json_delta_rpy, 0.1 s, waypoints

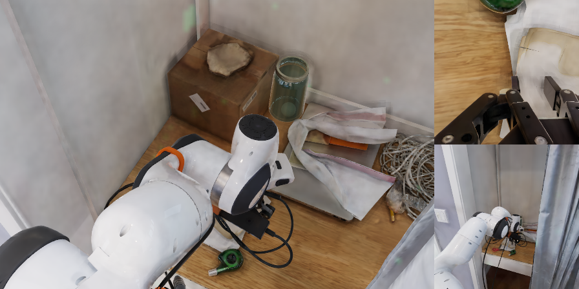R 721 111 22, -2 3 -100, -21 98 3, 34. Camera 295 -210 1023, 43 41 -80, 69 -73 0

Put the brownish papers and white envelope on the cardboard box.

{"arm": {"position": {"x": -4.1, "y": 10.9, "z": -2.6}, "rotation": {"roll": 1.2, "pitch": -0.3, "yaw": -1.1}, "grip": 0.14}}
